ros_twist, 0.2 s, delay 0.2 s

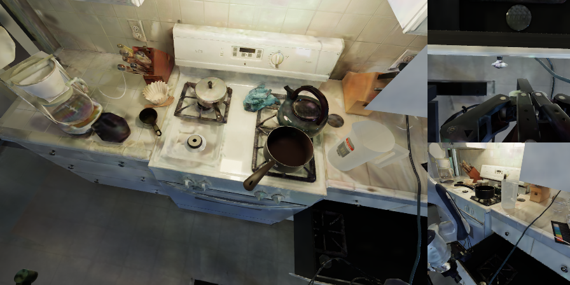R 229 -392 -227, 21 2 -98, 3 -100 -1, 0. Camera 331 209 804, 46 8 -89, 17 -99 0

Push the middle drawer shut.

twist: {linear: {x: -0.001, y: -0.002, z: -0.003}, angular: {x: -0.01, y: -0.01, z: -0.02}}
gripper: {position: 0.000}
